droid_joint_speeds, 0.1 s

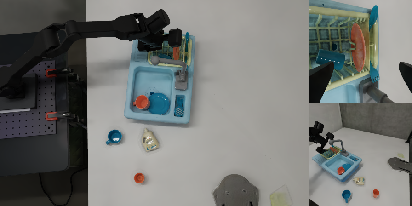R joints 14 145 120 -29 6 -68, 610 128 179, 59 4 -81, 80 -19 58, 86. Camera 519 -348 1207, 1 24 -97, 100 -8 -1

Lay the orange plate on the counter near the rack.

[0.00, 0.05, -0.17, 0.38, -0.01, -0.08, 0.06]
